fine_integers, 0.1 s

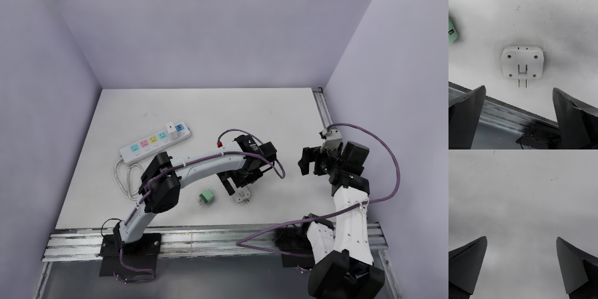R 249 -346 135, 80 15 -58, 18 -98 -1, 87. L 178 -83 85, 17 11 -98, 50 -87 -1, 86. Camera -122 -1 857, 51 -3 -86, -4 -100 2
24932,-34608,13520,-27090,-2324,-13868,8660,17818,-8299,8478,-29642,-7862,-2995,8566

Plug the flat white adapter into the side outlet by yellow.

24935,-34603,13524,-27080,-2346,-13871,8692,17658,-8427,7086,-29557,-7874,-3009,8672
